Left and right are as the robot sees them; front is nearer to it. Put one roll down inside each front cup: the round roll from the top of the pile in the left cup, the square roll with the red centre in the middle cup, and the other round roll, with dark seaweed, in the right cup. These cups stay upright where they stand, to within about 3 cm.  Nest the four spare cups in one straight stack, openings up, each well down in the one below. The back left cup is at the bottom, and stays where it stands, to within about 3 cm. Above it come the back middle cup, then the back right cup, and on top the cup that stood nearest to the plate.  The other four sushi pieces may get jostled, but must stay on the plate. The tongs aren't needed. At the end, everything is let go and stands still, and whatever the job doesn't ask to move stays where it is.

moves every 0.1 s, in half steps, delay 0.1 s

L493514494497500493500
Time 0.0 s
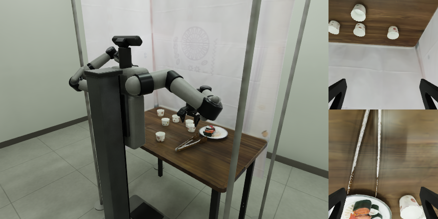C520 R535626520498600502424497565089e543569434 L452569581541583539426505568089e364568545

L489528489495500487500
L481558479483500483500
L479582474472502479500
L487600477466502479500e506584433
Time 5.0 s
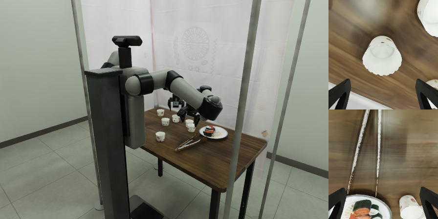C520 R535626520498600502424497565089e543569434 L520637606501599514400500508079e432574576

L505548491
L505538491e512500497
L502532493e510496498
L501518497
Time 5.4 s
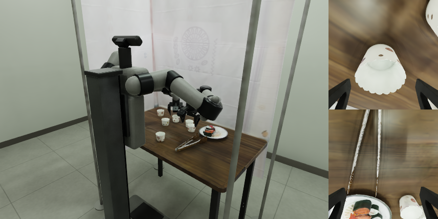C520 R535626520498600502424497565089e543569434 L519647606500599514400499509079e434576574

L509502501
L506500500501500497495
L504498500501500497495
L503498501500500500495
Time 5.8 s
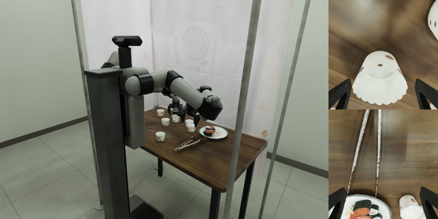C520 R535626520498600502424497565089e543569434 L520648605500599513400499509076e435576574

L503498501500500500495
L502498499500502500495
L501498502500500500495
L503498501500500500495
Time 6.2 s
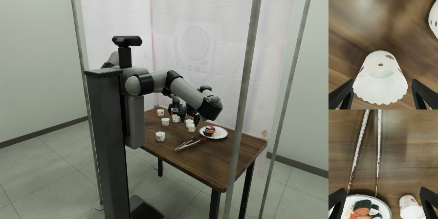C520 R535626520498600502424497565089e543569434 L520648605500599513400499509069e435576574

L503500501500500500495
L502500499500500500495
L498500501500500500495
L498500501500500500495
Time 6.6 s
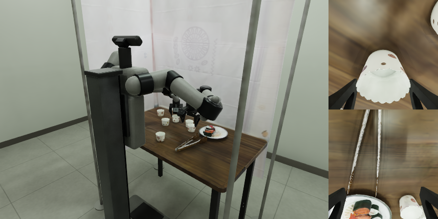C520 R535626520498600502424497565089e543569434 L520648605501599513400500509062e435576574

L498500501500500500495
L500500500500500500495
L500500500500500500495
L500500500500500500508
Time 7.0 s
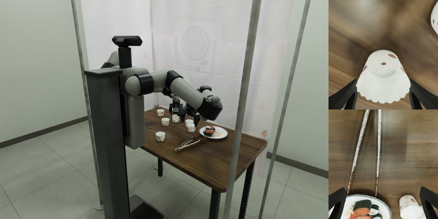C520 R535626520498600502424497565089e543569434 L520648605501599513400500509060e435576574

hold
hold
hold
L498476501
L497452503
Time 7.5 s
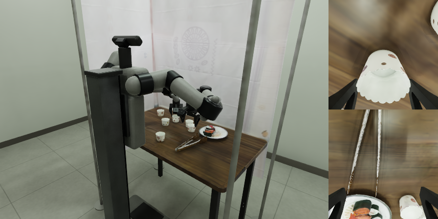C520 R535626520498600502424497565089e543569434 L520648605501599513400500509060e435575574

L477444528
L455446554
L429456575
L417464580
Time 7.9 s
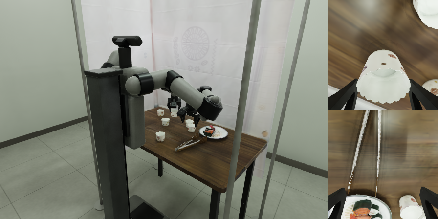C520 R535626520498600502424497565089e543569434 L515638611502599513400501510060e430571577

L418472581
L421480583
L427492576
L434500567
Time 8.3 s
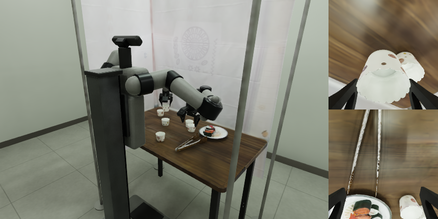C520 R535626520498600502424497565089e543569434 L499633627501599513400499509060e423565580

L452502549
L468502534
L488500518
L497496508
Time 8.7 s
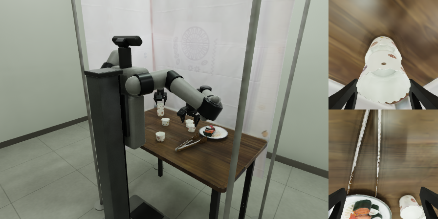C520 R535626520498600502424497565089e543569434 L489634637500599513400499509060e421563580

L504496500
L504498500
L504498500
L504498499
L502498499
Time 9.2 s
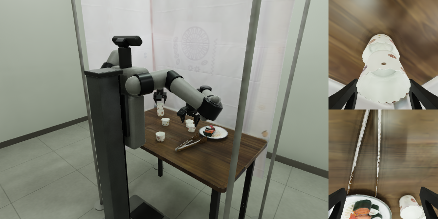C520 R535626520498600502424497565089e543569434 L489633637500599513400499508060e421563580

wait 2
L503516503
L507532506
L505542502
L505542496
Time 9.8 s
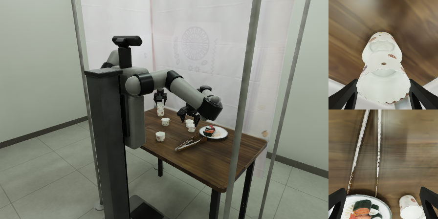C520 R535626520498600502424497565089e543569434 L490636639501599515400499508060e424564580

L500542494
L494548491
L498532494
L500520496
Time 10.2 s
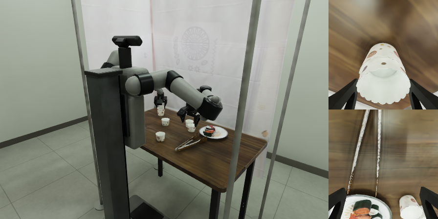C520 R535626520498600502424497565089e543569434 L490643639500599514400499509060e426567579

L501510497500500500519
L497508499500500500519
L497506499498500501512
L496504500
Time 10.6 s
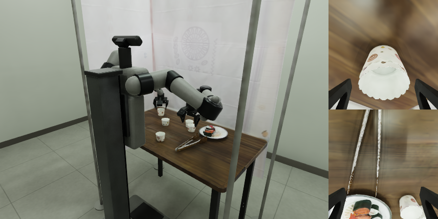C520 R535626520498600502424497565089e543569434 L491644638501599514400500509077e427568579

L497504499e495510498
Le495510498
L496506495
L498506494
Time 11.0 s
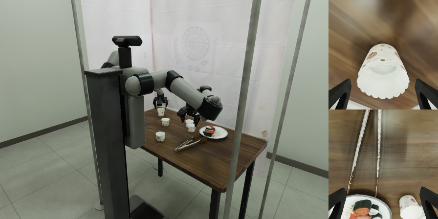C520 R535626520498600502424497565089e543569434 L491644639502599514400501508078e427569579

L499504496
hold
hold
hold
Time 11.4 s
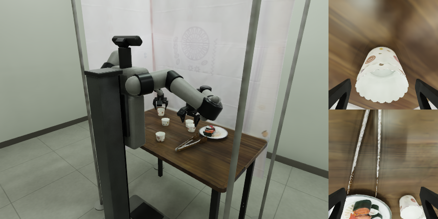C520 R535626520498600502424497565089e543569434 L490645638501599513400500508078e427569579

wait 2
L503474497
L508448493
L536454465
L556468446
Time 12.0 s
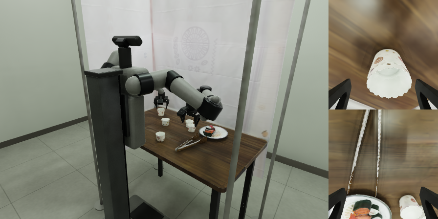C520 R535626520498600502424497565089e543569434 L493640635501599513400500509078e425569579

L577484418
L585486411e518524491
L585488409e528526489
L585492409
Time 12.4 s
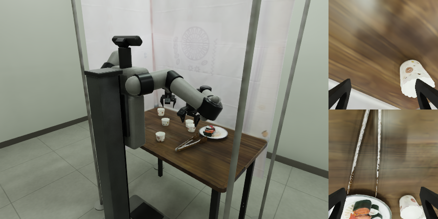C520 R535626520498600502424497565089e543569434 L508635621500599514400499509078e427570578

L586492408
L587488410
L588492407
L589496409e566492481
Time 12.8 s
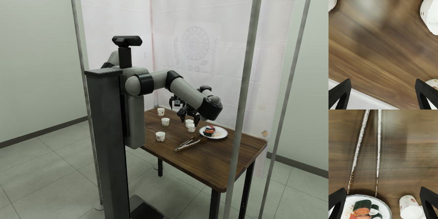C520 R535626520498600502424497565089e543569434 L525633602500599513400499509078e436574575

L585502415e567484480
L579502428
L564498449
L544502459
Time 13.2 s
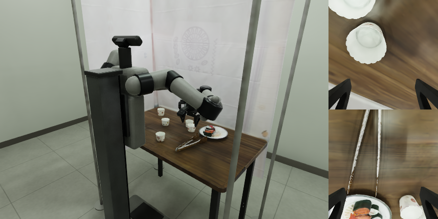C520 R535626520498600502424497565089e543569434 L540635585500599513400499509078e448574570

L521504481e519482495
L504504500e505480502
L499498509
L502496510
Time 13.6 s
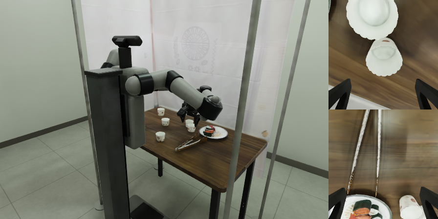C520 R535626520498600502424497565089e543569434 L544635580500599513401499511078e453572568

L501498508
L502498506
L500498504
L500500504
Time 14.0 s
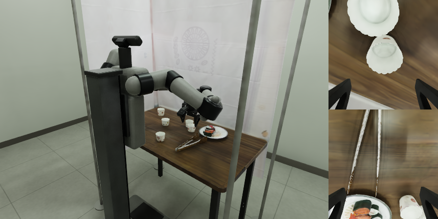C520 R535626520498600502424497565089e543569434 L545635581501599513401499510078e453572568

hold
hold
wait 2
L499522498
L497544499
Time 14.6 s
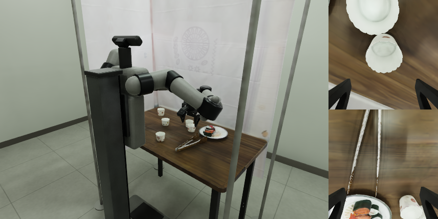C520 R535626520498600502424497565089e543569434 L544635582501599513400500509078e453572568

L496552500
L496552491
L500542489e510500492
L501534491e509496494
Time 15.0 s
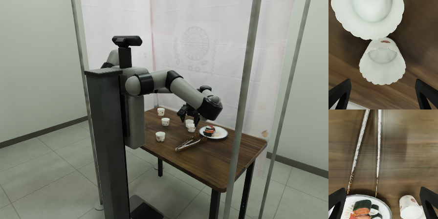C520 R535626520498600502424497565089e543569434 L544644583501599514400500508078e454574567

L498520494
L503506497
L503504497502500499495
L501504497500500500495
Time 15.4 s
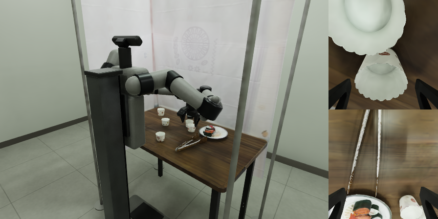C520 R535626520498600502424497565089e543569434 L543648582500599513400499509078e455574566

L501502497500502500495
L501502497500502500495
L501502497500500500495
L501502497500500500495
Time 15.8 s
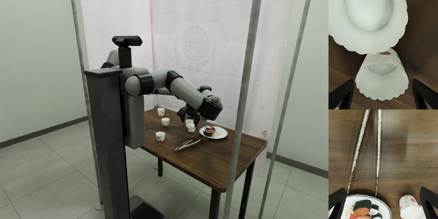C520 R535626520498600502424497565089e543569434 L544648582501599514400500508070e455574566

L499502498500502500495
L498502501500500500495
L500500500500500500495
L500500500500500500495
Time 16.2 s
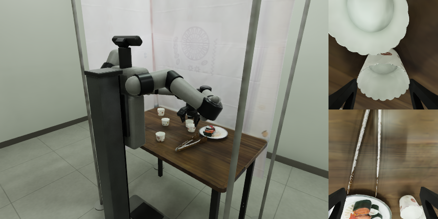C520 R535626520498600502424497565089e543569434 L544648582501599514400500509063e455574566

L498502501500500500495
L498502501500500500495
L500500500500500500495
L501500497500500500508
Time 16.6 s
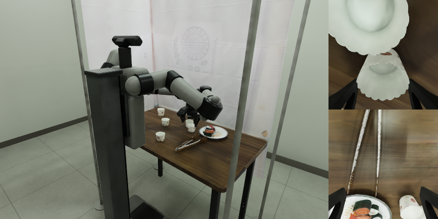C520 R535626520498600502424497565089e543569434 L544648582501599514400500509061e455574566

hold
hold
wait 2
L497474503
L492448507
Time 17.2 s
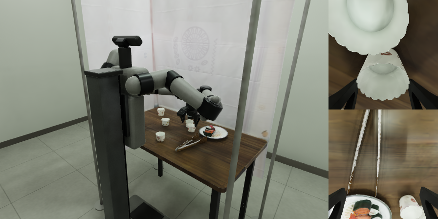C520 R535626520498600502424497565089e543569434 L544647582501599513400500509061e454574567

L464446540
L437458576
L411472601
L407472607
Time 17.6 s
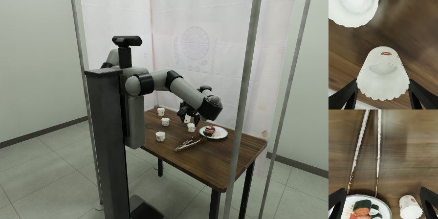C520 R535626520498600502424497565089e543569434 L536640589502599513401500510061e447570572

L413466601
L418462599
L418464597
L416466599
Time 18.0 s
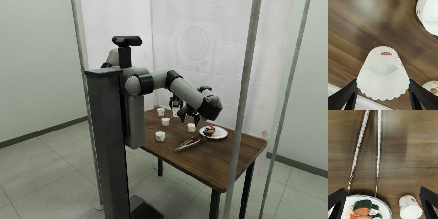C520 R535626520498600502424497565089e543569434 L518635608500599513400499510061e433565578

L416472599
L413478601
L417486595
L427492587
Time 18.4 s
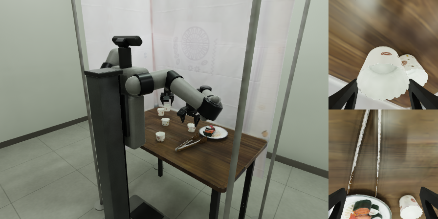C520 R535626520498600502424497565089e543569434 L501631627500599513400499510061e426560580

L446494566e496506501
L466494544e498510501
L487498516
L496506500
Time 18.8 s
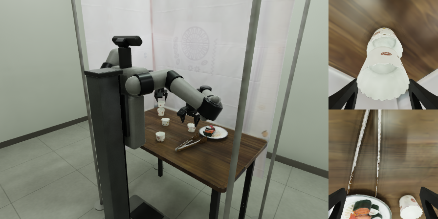C520 R535626520498600502424497565089e543569434 L491629640501599514400500508061e424559581

hold
hold
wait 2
L500514496
L500530489
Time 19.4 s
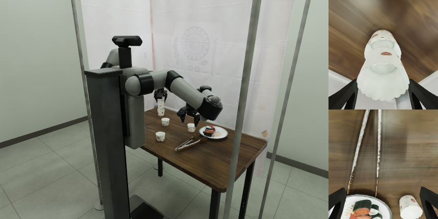C520 R535626520498600502424497565089e543569434 L490630640501599514400500509061e424560581

L501540491
L500544494
L503538497
L500538496
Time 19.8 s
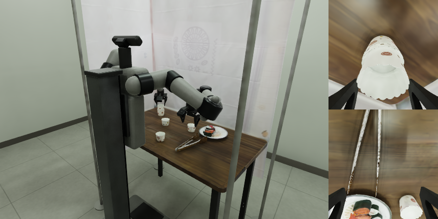C520 R535626520498600502424497565089e543569434 L490637639500599514400499509061e425562580

L502524499
L501518497
L501512497499500498519
L503502501499500498519
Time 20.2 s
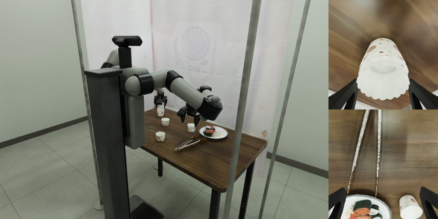C520 R535626520498600502424497565089e543569434 L490642638500599514400499509064e426565580

L501498502500500500511
hold
hold
hold
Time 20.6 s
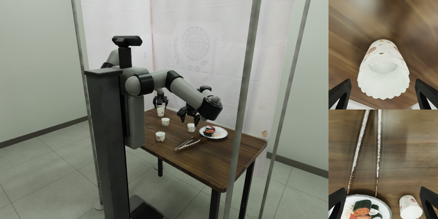C520 R535626520498600502424497565089e543569434 L490643638500599513400499509078e426565580

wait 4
L505474496
L507450491
L534458456
L550478429
L565496402e489524494
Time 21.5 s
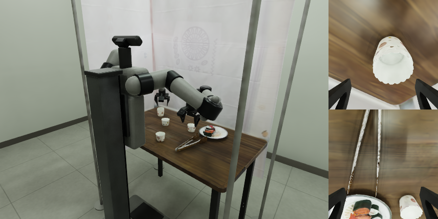C520 R535626520498600502424497565089e543569434 L495634633501599515400500508078e424563580

L570504393e501534491
L568508394
L571504391
L575500389
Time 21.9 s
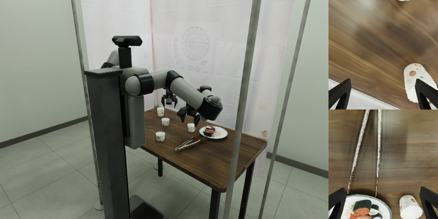C520 R535626520498600502424497565089e543569434 L510633614501599515400499508078e425567579

L575500391
L574502392
L575500389
L575504389e566500481
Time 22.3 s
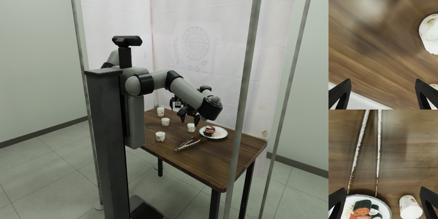C520 R535626520498600502424497565089e543569434 L525633593501599514400499508078e434572576

L577506390e572494476
L574506402
L571502412
L548508430
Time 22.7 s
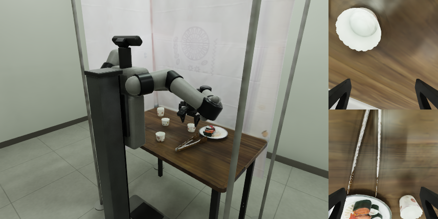C520 R535626520498600502424497565089e543569434 L540634573501599514400500509078e447573571

L532512445e540482482
L513510473e521478494
L502504495
L501496504
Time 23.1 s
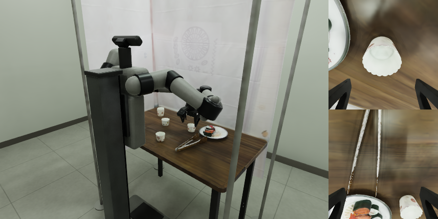C520 R535626520498600502424497565089e543569434 L545636563500599513401498510078e455572567

hold
hold
hold
hold
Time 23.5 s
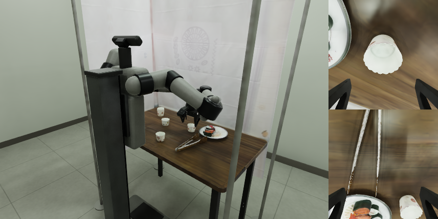C520 R535626520498600502424497565089e543569434 L546636564500599514400499510078e455571567

L500522500
L501542497
L499550496
L497550488
L499538487e510496492
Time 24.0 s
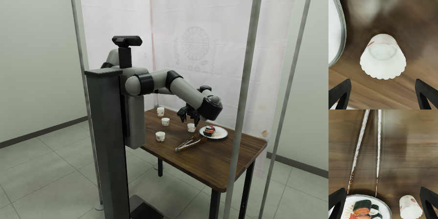C520 R535626520498600502424497565089e543569434 L546642566501599514400499507078e455573566

L500532489e510492494
L500520494
L503508497
L502504495499500498495
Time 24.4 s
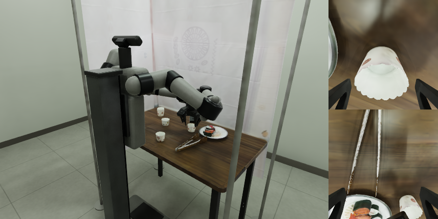C520 R535626520498600502424497565089e543569434 L545648564500599513400499509078e457573565

L501504497500500500495
L501502497500500500495
L499502498500502500495
L499502496500502500495
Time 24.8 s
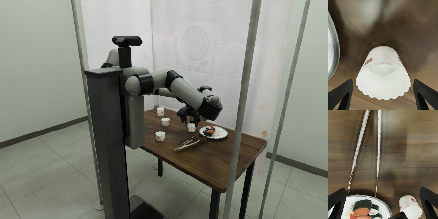C520 R535626520498600502424497565089e543569434 L546648564501599513400499508072e457573565

L500502496500502500495
L501502497500500500495
L499502498500500500495
L499502496500502500495
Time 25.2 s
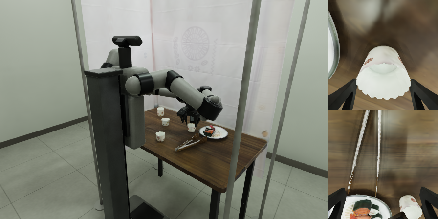C520 R535626520498600502424497565089e543569434 L546648564501599514400499509064e457573565

L499502498500500500495
L500502500500500500495
L499502498500500500495
L499502498500500500495
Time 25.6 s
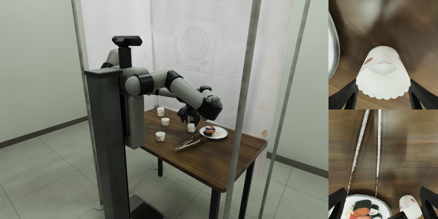C520 R535626520498600502424497565089e543569434 L546648564501599514400500509060e457573564

L499502498500500500508
hold
hold
hold
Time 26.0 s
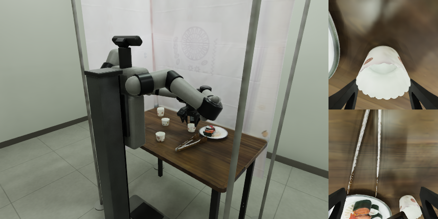C520 R535626520498600502424497565089e543569434 L546648564501599514400500509060e457573565

L495476504
L492448507
L467446543
L443456585
L424466613
